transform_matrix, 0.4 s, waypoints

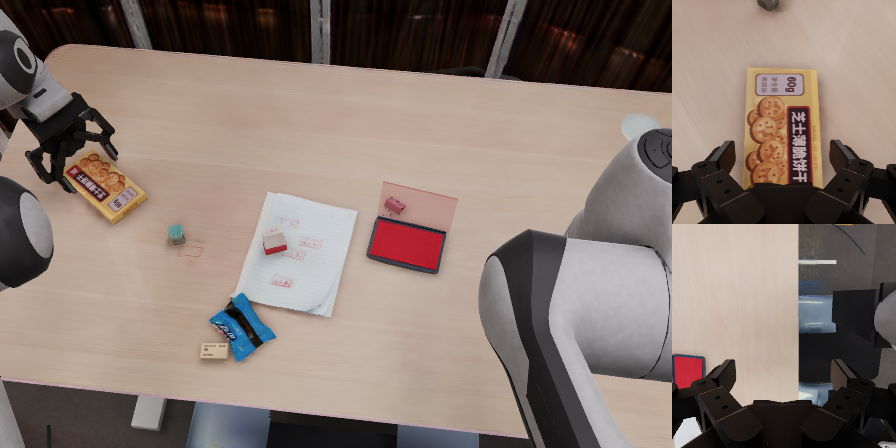R 320 -253 294, -5 1 -100, -100 3 5, 85. L 638 458 38, -24 -35 -90, -82 57 0, 85. Camera 51 -37 995, 48 5 -87, 10 -99 0
right matrix: -0.030 -0.998 -0.050 0.320 -1.000 0.029 0.011 -0.253 -0.010 0.050 -0.999 0.294; gripper: 0.085
left matrix: -0.515 -0.822 -0.241 0.638 -0.743 0.569 -0.352 0.458 0.427 -0.002 -0.904 0.038; gripper: 0.085

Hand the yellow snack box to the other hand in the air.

left matrix: -0.512 -0.826 -0.235 0.640 -0.751 0.564 -0.345 0.458 0.417 0.000 -0.909 0.022; gripper: 0.070
